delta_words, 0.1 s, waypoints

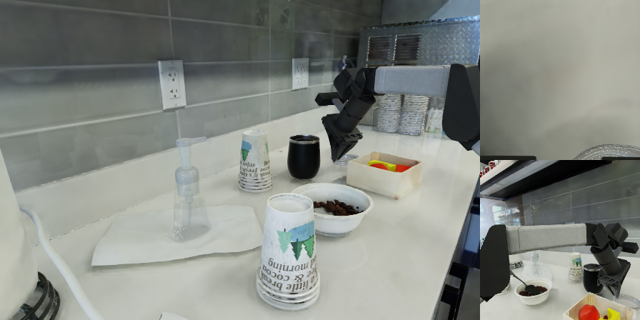R 268 271 831, -28 80 53, 90 2 44, 6. Camera 315, -1 31 95, 100 3 0

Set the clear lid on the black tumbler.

R left 16 up 83 near 40 tipaway 5 ccw 4 tipleft 1 close 6
